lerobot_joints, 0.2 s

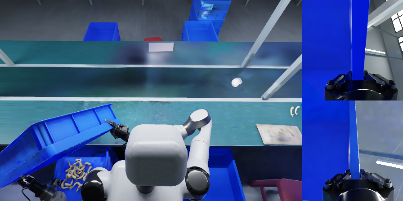R joints -162 -72 97 125 -2 -22 72, 260 195 470, 23 64 73, 12 -77 63, 16. L joints 105 -84 -82 -95 67 29 -55, 75 705 253, 40 62 67, -12 76 -64, 16. Camera -95 -22 1165, 57 0 -82, 1 -100 0
{"right_j1.pos": -161.7, "right_j2.pos": -71.7, "right_j3.pos": 97.1, "right_j4.pos": 125.1, "right_j5.pos": -2.3, "right_j6.pos": -21.6, "right_j7.pos": 71.8, "right_grip.pos": 19, "left_j1.pos": 104.8, "left_j2.pos": -84.0, "left_j3.pos": -81.6, "left_j4.pos": -95.5, "left_j5.pos": 67.3, "left_j6.pos": 28.7, "left_j7.pos": -54.5, "left_grip.pos": 18}

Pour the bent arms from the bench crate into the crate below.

{"right_j1.pos": -161.5, "right_j2.pos": -71.0, "right_j3.pos": 96.9, "right_j4.pos": 126.2, "right_j5.pos": 1.5, "right_j6.pos": -22.0, "right_j7.pos": 72.3, "right_grip.pos": 0, "left_j1.pos": 107.9, "left_j2.pos": -84.0, "left_j3.pos": -80.8, "left_j4.pos": -97.7, "left_j5.pos": 69.3, "left_j6.pos": 29.0, "left_j7.pos": -51.5, "left_grip.pos": 0}
